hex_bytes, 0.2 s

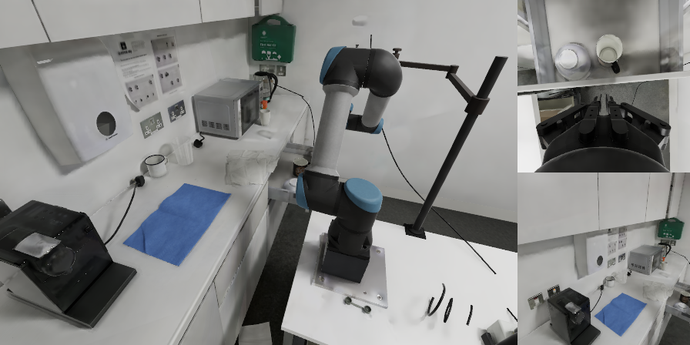R 386 705 1195, -15 99 7, 41 0 91, 10. Camera 707, 0 58 82, 100 0 0

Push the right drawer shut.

7F180088C800800800E0D
